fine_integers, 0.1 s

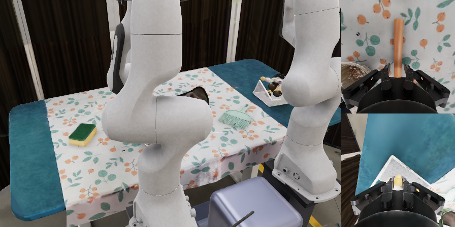R 384 -573 76, 25 7 -96, -50 86 -7, 21. L 438 148 33, -1 -4 -100, 99 -16 0, 44. Camera -557 458 747, 77 -33 -54, -40 -92 0
38379,-57283,7602,-7611,27729,-1,2143,43833,14782,3265,23717,20244,-463,4437

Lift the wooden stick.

38560,-57337,5956,-7570,27679,-66,9,43880,14764,2776,23732,20182,-502,4009
